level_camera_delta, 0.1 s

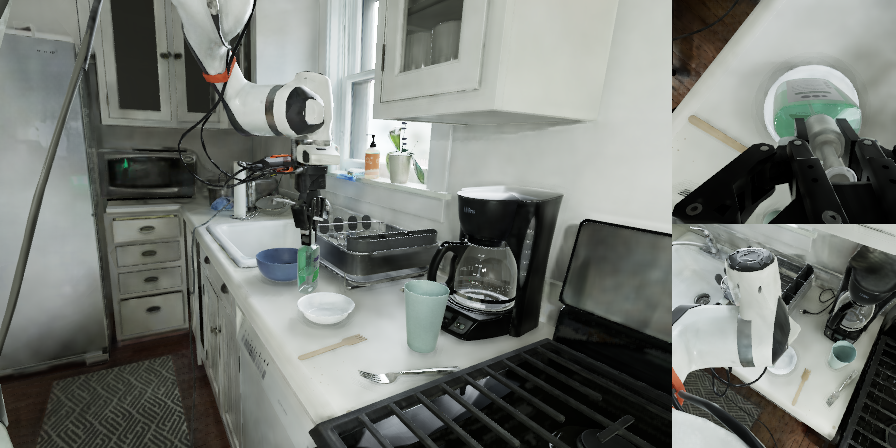R -54 216 817, 0 100 1, 34 -1 94, 27. Camera 408, 1 22 98, 100 -4 0

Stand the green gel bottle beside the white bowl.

R478499530498513500473
